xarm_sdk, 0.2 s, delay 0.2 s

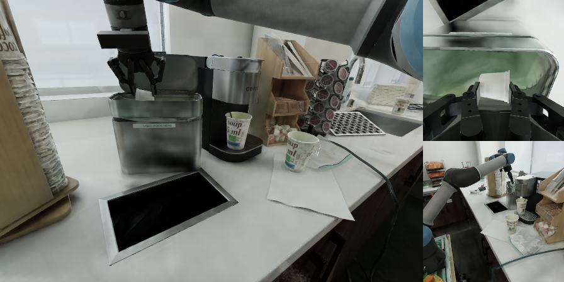R 797 338 236, 26 -19 -95, 43 90 -6, 37. Camera 267 489 332, 73 -53 -42, -57 -82 5
arm.set_servo_cartesian([796.6, 338.5, 235.7, -176.4, 18.4, 155.5])
arm.set_gripper_position(373)

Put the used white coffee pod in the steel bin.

arm.set_servo_cartesian([806.4, 336.5, 162.5, -176.8, 10.2, 155.3])
arm.set_gripper_position(1)
